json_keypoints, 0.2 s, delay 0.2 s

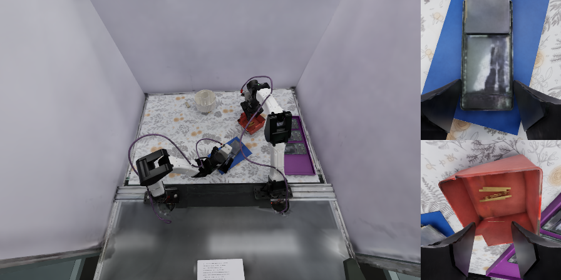R 449 -245 93, 19 7 -98, 37 -93 0, 52. L 196 -53 24, 61 -54 -59, -67 -74 0, 76. Camera -179 -20 952, 49 4 -87, -3 -100 -6
{"right": {"points": [426.1, -253.8, 210.2, 435.3, -211.8, 92.6, 461.8, -278.3, 92.7]}, "left": {"points": [122.9, 11.5, 94.2, 163.4, -89.1, 23.7, 227.6, -17.4, 24.0]}}

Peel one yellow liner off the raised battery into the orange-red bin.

{"right": {"points": [426.5, -253.2, 210.4, 432.7, -205.9, 92.8, 463.3, -282.7, 92.5]}, "left": {"points": [122.7, 12.8, 93.2, 167.5, -79.2, 19.5, 219.6, -21.4, 20.0]}}
